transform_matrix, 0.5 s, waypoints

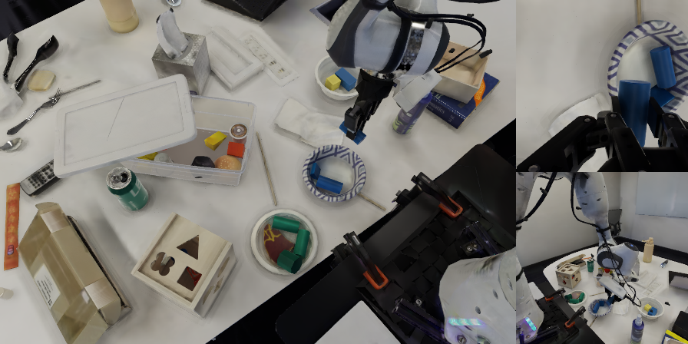R 390 -126 125, -13 22 -97, -13 96 24, 29. Camera 171 345 830, 35 -29 -89, -64 -77 0
matrix: -0.982 -0.131 -0.133 0.390 -0.159 0.962 0.223 -0.126 0.098 0.240 -0.966 0.125; gripper: 0.029

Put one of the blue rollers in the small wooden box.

matrix: -0.965 -0.263 0.007 0.459 -0.251 0.928 0.274 -0.297 -0.078 0.263 -0.962 0.147; gripper: 0.000
